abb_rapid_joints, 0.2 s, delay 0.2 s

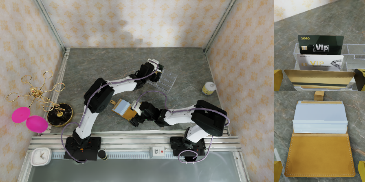R joints 62 87 27 16 3 3, 178 10 37, 39 62 -68, 85 -53 0, 92. L joints -43 124 88 7 -14 -6, 448 -116 125, 75 -45 -48, -52 -85 -1, 84. Camera -189 15 960, 49 -2 -87, -1 -100 2
T_ROB_R: MoveAbsJ [61.8,86.6,27.4,16.3,3.0,2.8], vmax, fine, tool0;
T_ROB_R: g_MoveTo 92.3;
T_ROB_L: MoveAbsJ [-42.9,124.3,88.3,7.0,-14.1,-5.7], vmax, fine, tool0;
T_ROB_L: g_MoveTo 84.3;

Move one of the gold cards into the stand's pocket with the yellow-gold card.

T_ROB_R: g_MoveTo 92.8;
T_ROB_L: MoveAbsJ [-42.7,126.1,89.1,8.7,-13.8,-5.9], vmax, fine, tool0;
T_ROB_L: g_MoveTo 73.7;
